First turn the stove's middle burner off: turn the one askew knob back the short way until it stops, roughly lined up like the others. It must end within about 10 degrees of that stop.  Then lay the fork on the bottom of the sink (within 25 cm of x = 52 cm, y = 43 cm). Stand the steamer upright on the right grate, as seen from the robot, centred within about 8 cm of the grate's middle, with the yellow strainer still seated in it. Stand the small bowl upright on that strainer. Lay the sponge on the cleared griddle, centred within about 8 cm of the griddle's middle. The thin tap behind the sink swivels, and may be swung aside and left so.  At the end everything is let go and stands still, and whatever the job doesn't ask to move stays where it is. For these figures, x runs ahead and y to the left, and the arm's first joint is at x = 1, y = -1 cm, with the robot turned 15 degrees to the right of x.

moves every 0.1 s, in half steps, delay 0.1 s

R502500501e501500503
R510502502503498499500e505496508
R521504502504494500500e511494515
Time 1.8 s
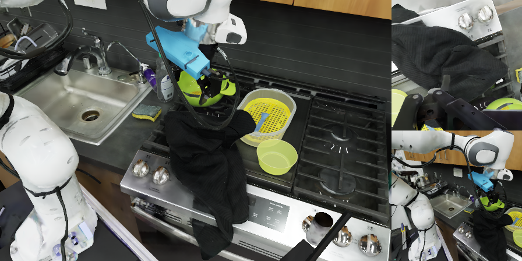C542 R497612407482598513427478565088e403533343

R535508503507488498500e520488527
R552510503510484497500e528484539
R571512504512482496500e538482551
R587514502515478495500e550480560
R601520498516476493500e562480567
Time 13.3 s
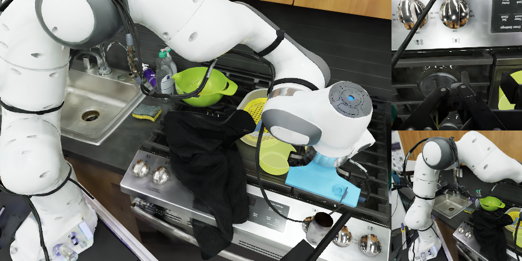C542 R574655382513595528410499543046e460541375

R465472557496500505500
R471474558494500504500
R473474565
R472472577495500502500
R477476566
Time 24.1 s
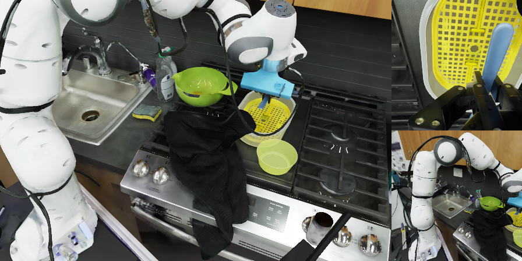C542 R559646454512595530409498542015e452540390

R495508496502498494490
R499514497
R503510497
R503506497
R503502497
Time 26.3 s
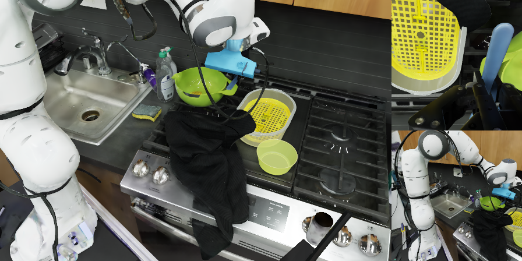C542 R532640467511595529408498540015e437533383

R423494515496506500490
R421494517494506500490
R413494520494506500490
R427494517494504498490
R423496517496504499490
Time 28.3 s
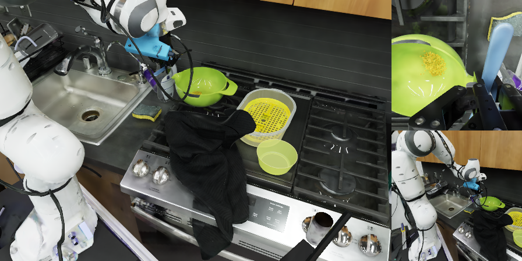C542 R473643487508597523408498539015e420529376

R436524520494502498490
R435530524494502498490
R427538528494502500490
R441536526
R440540528496504500490
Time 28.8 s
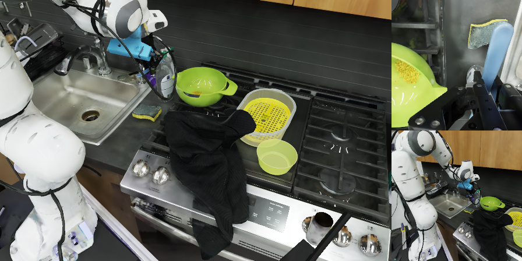C542 R458648491507598521407499537015e419529379

R440544528494504500490
R432550532494502500490
R442542529494502500490
R440544533
R439546535494504500490
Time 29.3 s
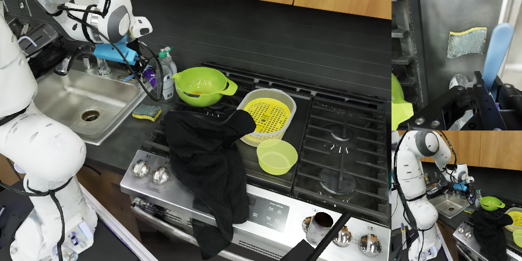C542 R447655494506598518407499536015e420530384

R433550541494502500490
R444544539
R443546542
R441550542496504500490
R433556545493504502490
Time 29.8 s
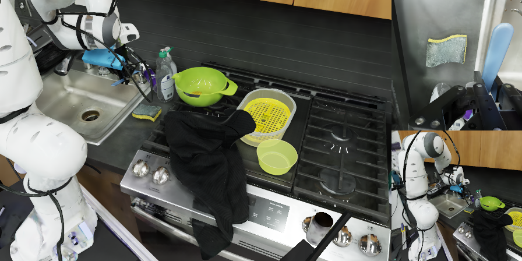C542 R433663498505599515406500535015e423533392

R444548540493502502490
R442550544495502502490
R442552544496504500490
R435558546494504500490
R444550540494504500490
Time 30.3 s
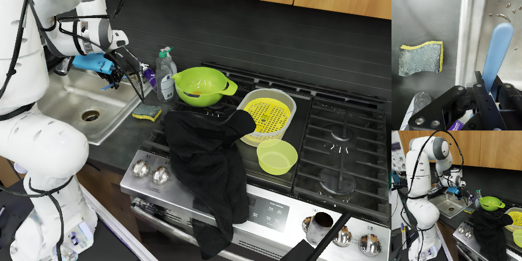C542 R422671502504599513406499534015e424536400

R446558541494504500490
R447562542494504500490
R445572543494504500490
R457564539494504498490
R457570539494504498490
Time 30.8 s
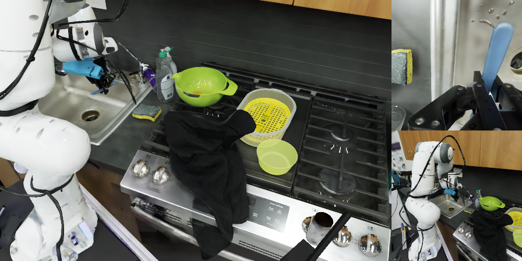C542 R409681506501600509406498533015e425542411

R458574542494504498490
R454580542494504498490
R461570539497504497490
R469580535497504497490
R476590534498506495490
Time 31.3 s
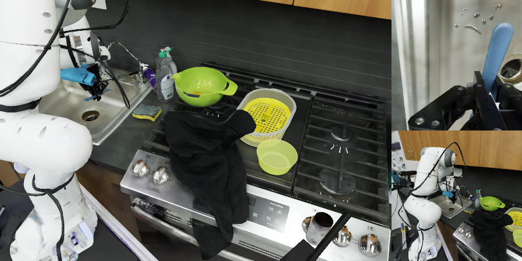C542 R400692509499600506406497533015e423550421

R479600533498506495490
R485588528498504495490
R492594525498504495490
R502598522498504493490
R507608520500504494490
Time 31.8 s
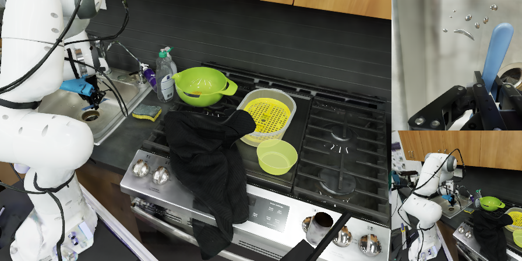C542 R396705511499600505406497534015e422558429

R508594518500504494490
R508594518500504494490
R508588518500504494490
R508582518501502492490
R509576516501502492490
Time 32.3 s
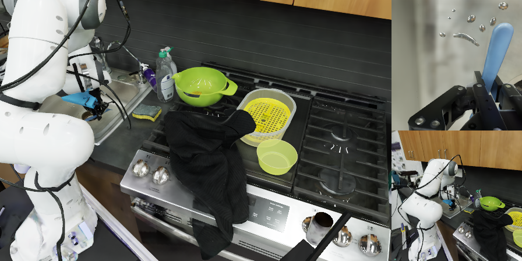C542 R396720511498600504406497534015e420568437

R509564516501502492490
R509556514501502492490
R509548514501502492490
R510542513501502492490
R508538512500504494490
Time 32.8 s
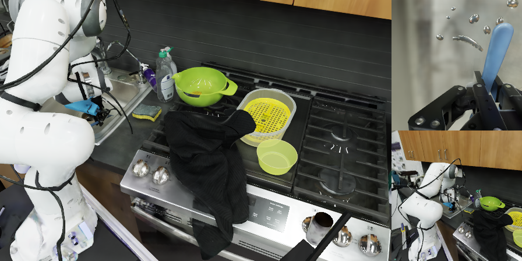C542 R396727512498600504406497534015e419573440

R509536510500504494490
R511538511500502494490
R512538509501502492490
R512534509501502492490
R510528508501502492490
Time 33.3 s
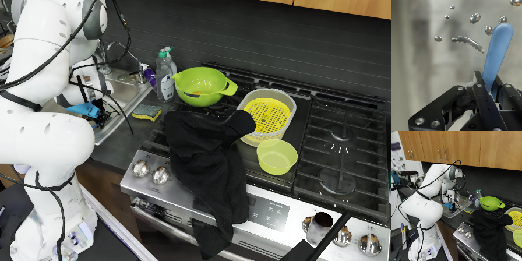C542 R396730512498600505406497534015e419575441

R510522508501502492490
R510518508500502494490
R510516508500502494490
R510518508500502494490
R509516505500502494490
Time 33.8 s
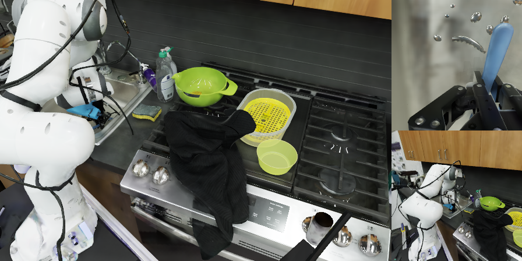C542 R397731513500600505406498535015e418577442

R505514504
R502508501
hold
hold
R501500496
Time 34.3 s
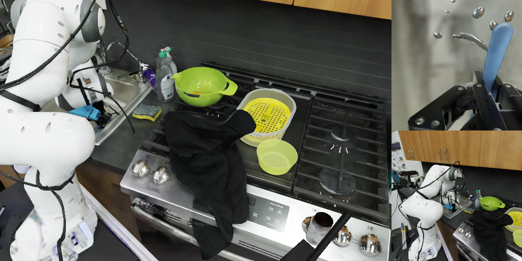C542 R397733514501600506406499535015e416578442

R501500496
R501500496
R501500496
R501500496
R501500496
R501500496
R501500496
R501500496
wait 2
R501500496498500499529
R501500496498500499529
R501500498500500500528
R498496506502500501519
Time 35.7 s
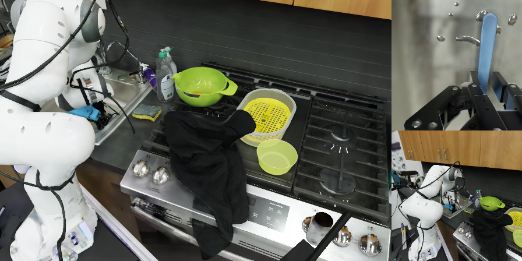C542 R398733512502600504406501535034e416578442

R497494507502500501510
R497494507
R497494507
R498494506
R497496503
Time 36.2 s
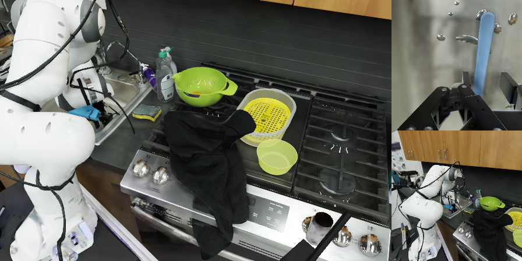C542 R398733513502600504406501535044e416578442

R497496501
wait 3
R498448499
R498398499
R500354496
R502328484
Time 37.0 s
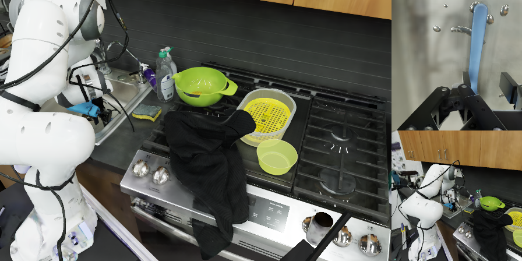C542 R397725517502600507407499536044e417572439

R517320468
R528324455496498499500
R557340436499498497500
R580356421501498496500
R602376409502498494500
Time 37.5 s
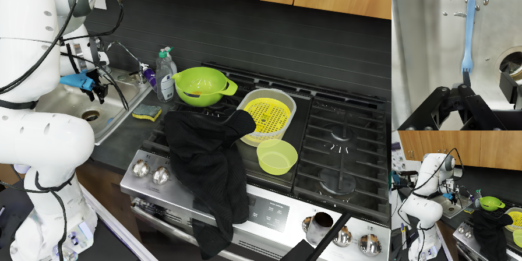C542 R401693516502600509407499536044e419552424

R614386400502498494500
R619396398505500493500
R619400398505500493500
R605416406506500496500
R593430416506500496500
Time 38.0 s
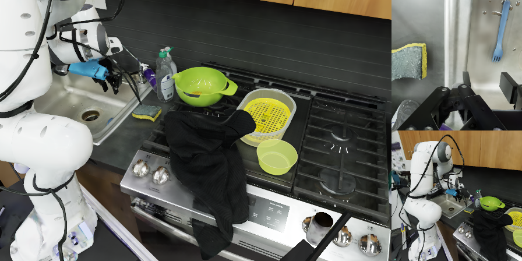C542 R423675503507599513407501537044e422538404

R582442427505500498500
R560458444
R561462448505500498500
R564460452507500498500
R571456448508500497500
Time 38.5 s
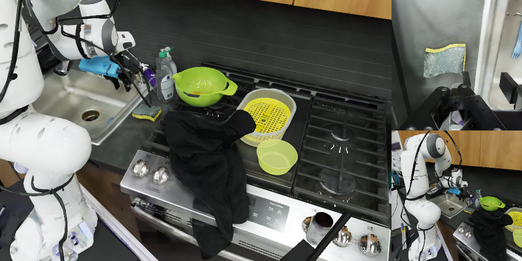C542 R436666493509598515408502538044e422532390

R562460455507500498500
R563460454507500498500
R566460452507500498500
R573458451508500497500
R562464455506498496500
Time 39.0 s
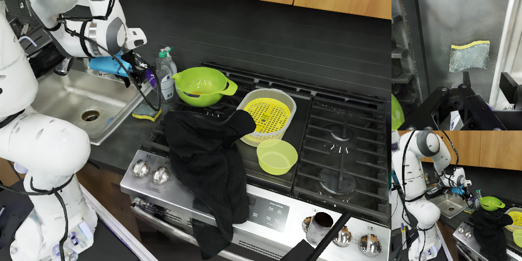C542 R451659486511598519408503540044e420530380

R564462456508498497500
R565462454507500498500
R574460452507500498500
R563466458507500498500
R566468457505500498500
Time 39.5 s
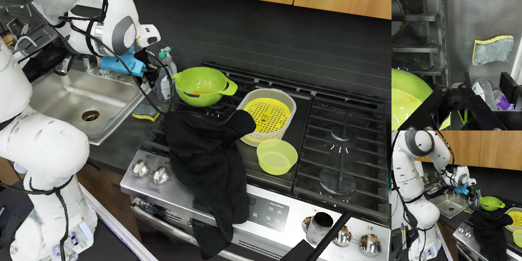C542 R463652479513597522409503541044e419529372

R567470455505500498500
R576468452505500498500
R563474458
R567476459505500498500
R569478460507500498500
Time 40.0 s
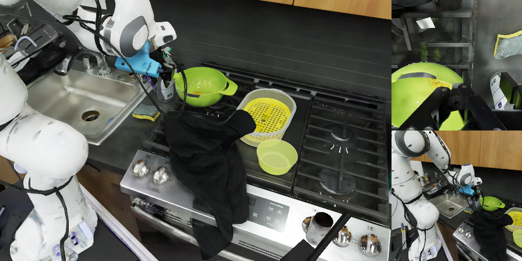C542 R475648474515596525409503542044e419529367

R579478457507500498500
R568482464
R573484466507500498500
R576486469507500498500
R587486469507500498500
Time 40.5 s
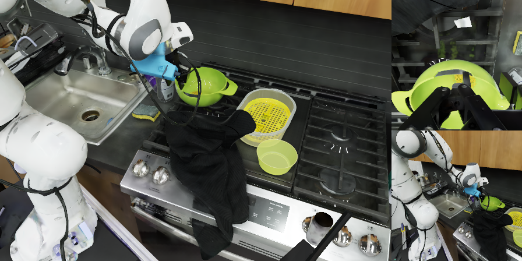C542 R489645466516595528410502544044e420529364

R578488476505500498500
R583488479506500496500
R587492480508500497500
R598494480508500497500
R587498485
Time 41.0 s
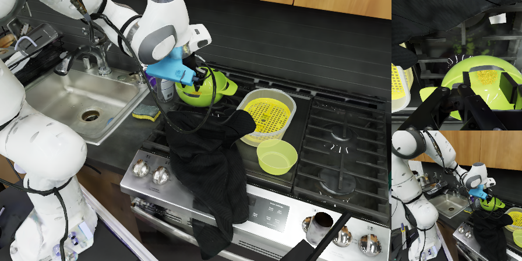C542 R501643461517593531411501545044e422529363

R592500484
R595502483504500495500
R604502480506500496500
R592504484
R595504483
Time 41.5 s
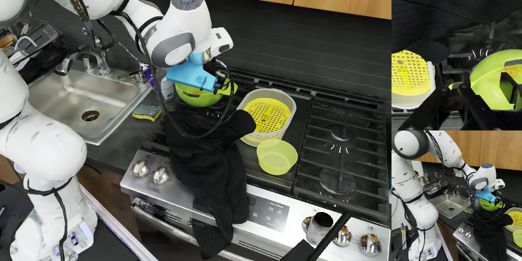C542 R517642455518592535411500546044e426529367

R596504484504498495500
R604504480504498495500
R590504483
R593504480501500496500
R595506481503498499500
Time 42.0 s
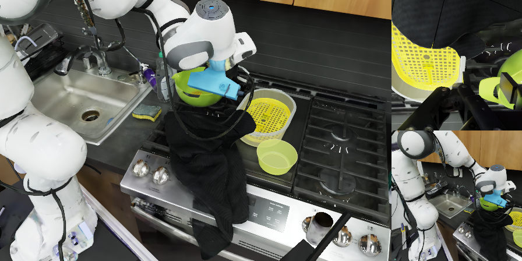C542 R531642451520590537412500547044e431530371

R602506475503498499500
R590506479
R593508476503498499500
R595508477
R603508471503498497500
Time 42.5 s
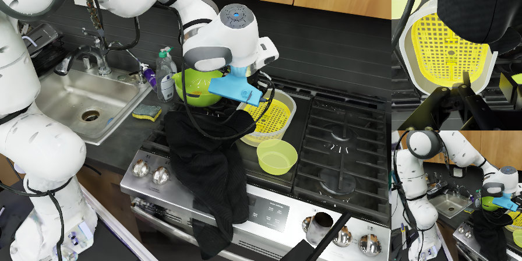C542 R545642446521589540412499548044e436532377

R591508475
R592510473503498497500
R587512476
R585512475
R578512476501496498500
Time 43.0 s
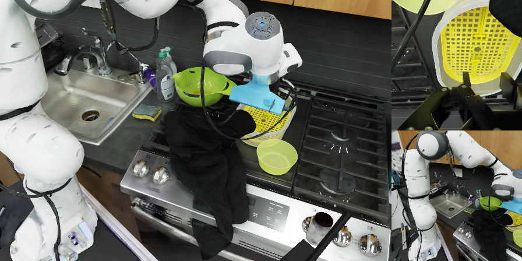C542 R558643441523588542412499548044e442534383

R569510482
R552508488
R544508491503498499500
R540508492
R536508490
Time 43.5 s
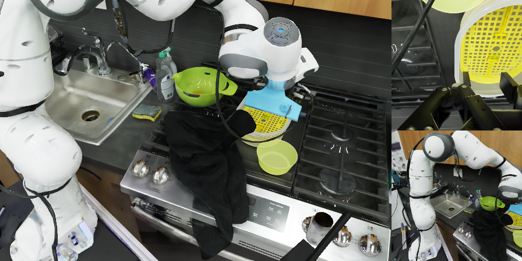C542 R566643438523587543412499548044e447537386

R534508490
R534508490
R534508490
R533508491
R528506494
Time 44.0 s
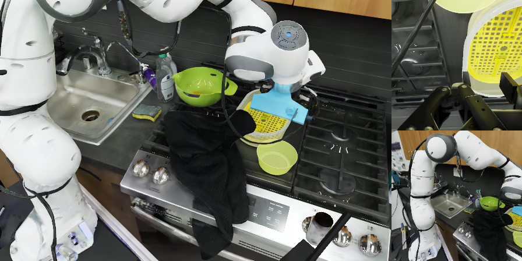C542 R569644436523587543412499548044e449538387

R522506498
R518506498
R515506499
R513506499
R511504498
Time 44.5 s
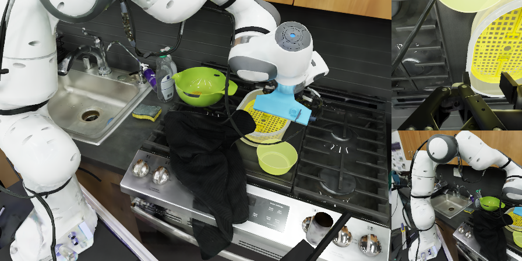C542 R571644436523587544412499548044e450539388

R510504497
R504502500
hold
hold
hold
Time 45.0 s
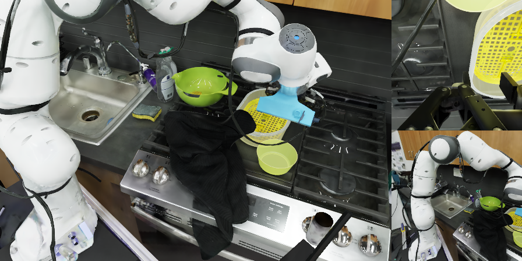C542 R572645435523587544412499547044e452540389

hold
R506524513
R513550527
R520574538
R520574536
R526572532
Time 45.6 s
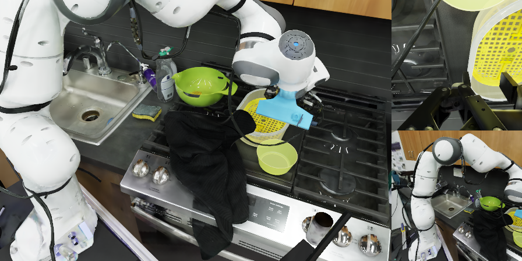C542 R572652440521587545411497546044e455542392

R529560526
R530548522498502495500
R528540517498502493500
R523530513498502493500
R520526510
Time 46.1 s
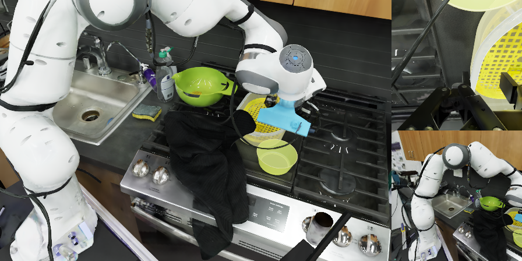C542 R575662444521587545411498546044e460548397

R518520509
R516518508
R515516506
R515518506
R515518506
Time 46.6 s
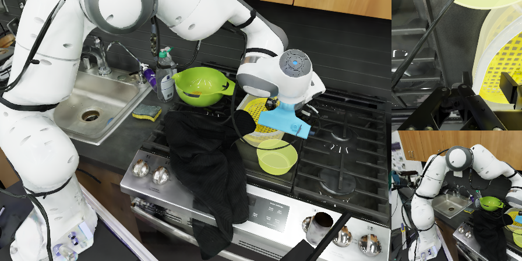C542 R576664446521587545411498546044e462550399

R513516505
R512512502
R511506500
R509504499
R509502499
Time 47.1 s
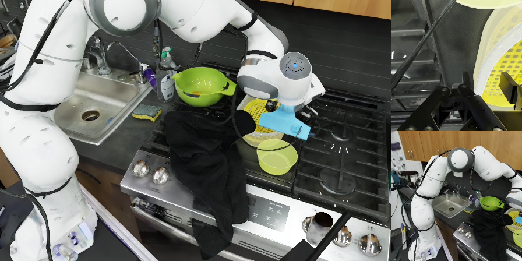C542 R577666446522587545411499546044e463551400

R506502500
hold
hold
hold
hold
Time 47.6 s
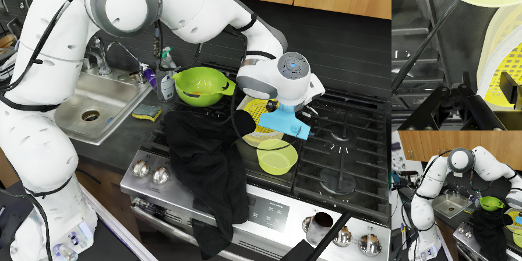C542 R578666446523587544412500547044e463552400

hold
R498500499501500503460
R498500499501500503460
R498500499501500503460
R497500501501500503469
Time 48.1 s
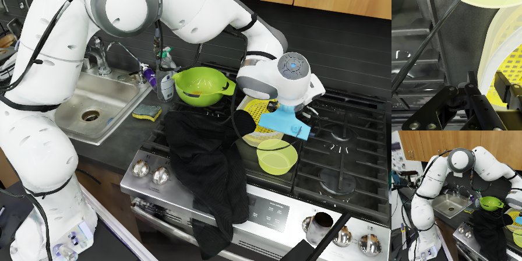C542 R578666446524587544412500547021e464552400

R497500501501500503479
R497500503501500503488
R495502502501500503489
R494502504499500502489
R494502504499500502489
R495502502
R495502502
R495502502
R495502502
R506482507
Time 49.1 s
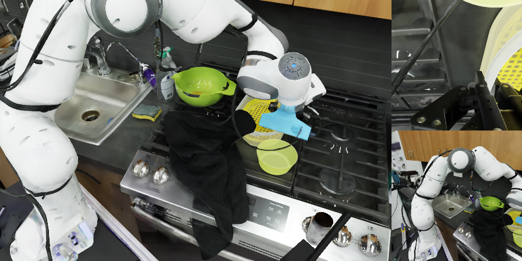C542 R578666446523587544412499547010e464552400

R517462511
R543422521
R570386525
R564400516
R548432504
